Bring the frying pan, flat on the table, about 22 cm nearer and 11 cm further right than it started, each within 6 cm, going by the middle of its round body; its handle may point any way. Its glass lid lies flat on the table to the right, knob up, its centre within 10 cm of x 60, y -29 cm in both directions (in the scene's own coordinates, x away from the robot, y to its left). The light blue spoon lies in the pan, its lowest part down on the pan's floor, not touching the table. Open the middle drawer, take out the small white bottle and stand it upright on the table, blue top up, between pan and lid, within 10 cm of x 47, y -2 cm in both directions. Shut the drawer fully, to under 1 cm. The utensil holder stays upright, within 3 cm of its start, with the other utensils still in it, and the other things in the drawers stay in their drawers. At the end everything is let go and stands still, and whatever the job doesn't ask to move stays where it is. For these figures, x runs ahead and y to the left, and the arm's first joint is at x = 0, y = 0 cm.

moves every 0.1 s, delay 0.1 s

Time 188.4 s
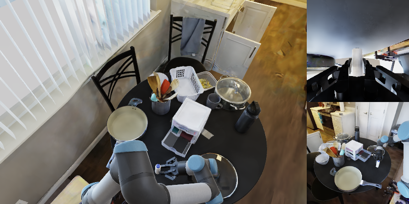C553 R507787343414550510487498401025

R499517500
R499516500
R498516500
R498512500
R498509500
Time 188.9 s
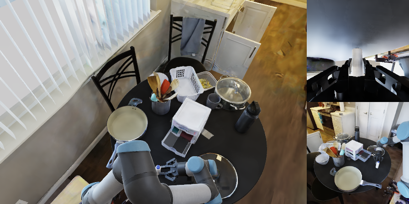C553 R508792343414550510487498401025

R498505500501500500537
R499503500501500500537
R499502500500500500537
R499501500500500500537
R506494499502497495531
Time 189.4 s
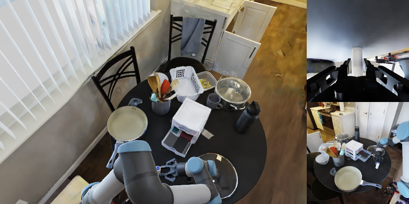C553 R507793343414550510487499401038

R514487498505494490516
R522481497507491485500
R528475497509489481500
R523478498507491484500
R517483499505493488500
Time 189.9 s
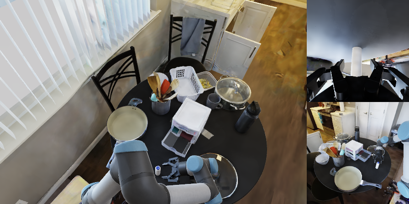C553 R511790342419558508493505400062

R510488500503496493500
R506492500502498496500
R504495501
R503496501
R502496501
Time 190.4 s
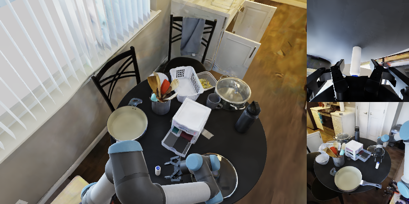C553 R514788342423563507498508400062

R502497501
hold
hold
hold
hold
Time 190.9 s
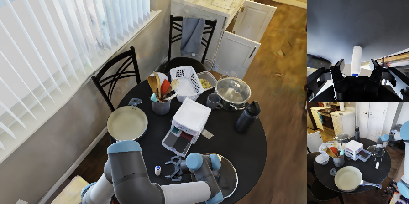C553 R515787342424564507498509400062

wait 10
R501501503503496494500
R503500506506493488500
R505499510509489481500
R507497512511487477500
R508496514512485474500
R508495515512485473500
R509495515513484472500
